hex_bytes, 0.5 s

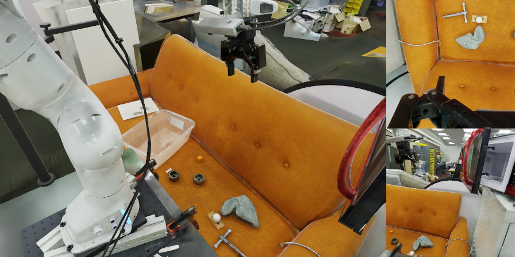R 144 336 645, 13 98 -13, -58 18 80, 87. Camera 1030, 0 63 78, 100 0 0

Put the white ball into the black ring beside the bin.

8748A7C097AA8147F84F2
